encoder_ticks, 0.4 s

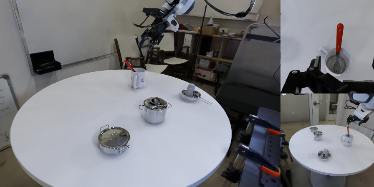R joints -26 55 3 -61 38 109 73, 758 -183 214, 24 59 -77, 93 -37 0, 88. Camera 228 539 414, 53 -71 -46, -79 -61 5
1747,2668,2085,1358,2483,3290,2874,88

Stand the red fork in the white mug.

1746,2668,2090,1356,2475,3291,2878,88
